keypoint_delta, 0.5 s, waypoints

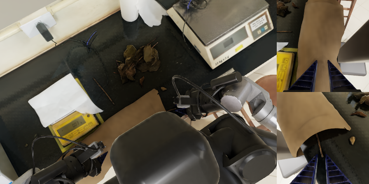R 159 981 187, -62 79 -3, -5 0 100, 20. L -130 933 17, 53 74 41, 61 1 -79, 27. Camera 1014, 0 97 25, 100 0 0

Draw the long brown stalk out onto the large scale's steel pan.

R497513499501499496500499505 L499501499502500497496501503
